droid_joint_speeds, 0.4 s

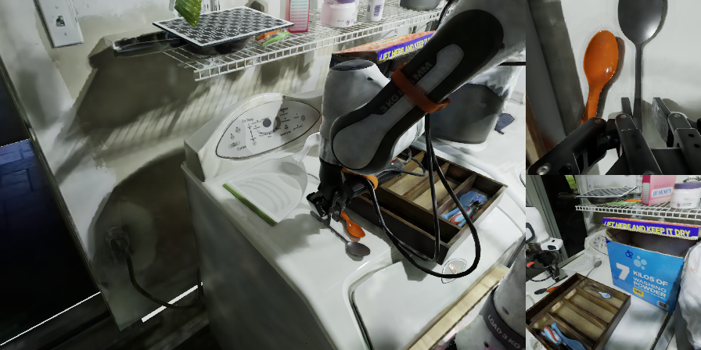R joints 3 -11 8 -160 1 149 14, 367 69 31, -1 -1 -100, 5 100 -1, 26. Camera -12 519 557, 67 -47 -58, -58 -82 0

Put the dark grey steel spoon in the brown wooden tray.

[-0.01, 0.10, 0.01, -0.01, -0.02, 0.10, 0.02, 0.71]
